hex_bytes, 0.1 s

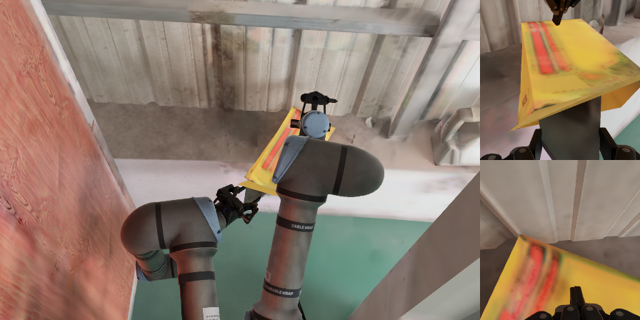R 225 1889 919, 5 91 42, 99 0 -13, 1. L 36 1936 702, 63 45 64, 71 0 -70, 58. Camera 2564, 0 92 39, 100 0 0

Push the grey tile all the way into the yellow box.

800800800800800800FFD7C881978D81A87D7F7441
